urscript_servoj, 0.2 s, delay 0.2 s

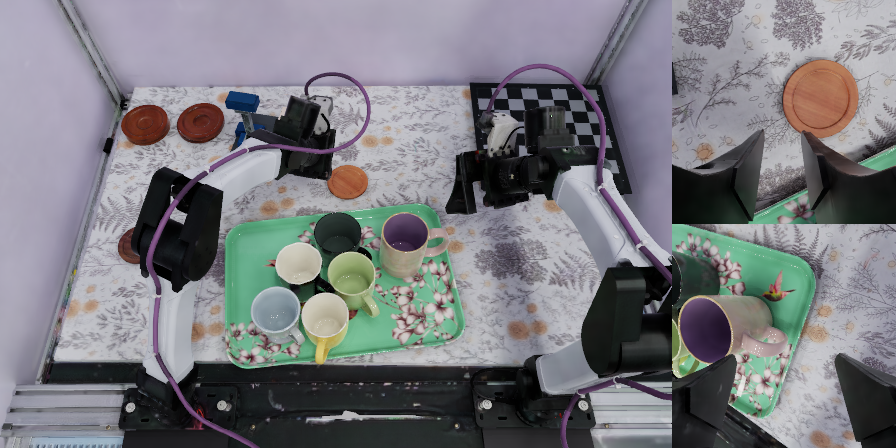R joints 2 85 67 -41 -29 -8, 329 -212 161, 43 51 -75, 40 -85 -35, 89. L joints -26 122 91 -18 0 -11, 475 64 68, 59 -29 -76, -30 -94 12, 32. Camera -182 7 948, 51 2 -86, 0 -100 -3
servoj([0.0410, 1.4757, 1.1643, -0.7207, -0.5142, -0.1366]) # right
rq_move(0) # right
servoj([-0.4618, 2.1213, 1.5810, -0.3182, -0.0019, -0.1897]) # left
rq_move(163) # left

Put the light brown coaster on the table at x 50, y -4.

servoj([-0.4740, 2.1603, 1.6272, -0.3321, 0.0029, -0.1759]) # left
rq_move(162) # left
